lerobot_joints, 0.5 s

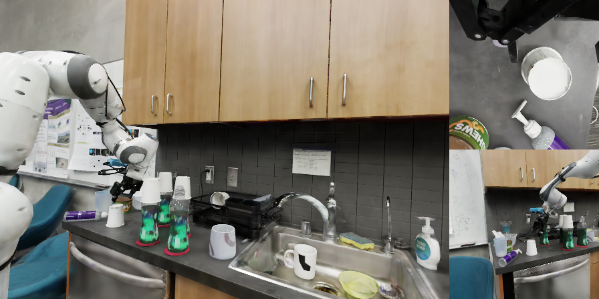R joints -2 13 22 -117 35 136 86, 564 286 251, 2 51 -86, -100 3 0, 83. Camera -163 -563 499, 91 41 0, 41 -91 4
{"j1.pos": -1.6, "j2.pos": 12.8, "j3.pos": 21.7, "j4.pos": -117.3, "j5.pos": 35.4, "j6.pos": 136.0, "j7.pos": 85.6, "grip.pos": 93}

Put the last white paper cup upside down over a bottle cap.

{"j1.pos": 1.6, "j2.pos": 20.7, "j3.pos": 22.9, "j4.pos": -116.2, "j5.pos": 34.9, "j6.pos": 144.0, "j7.pos": 86.1, "grip.pos": 93}
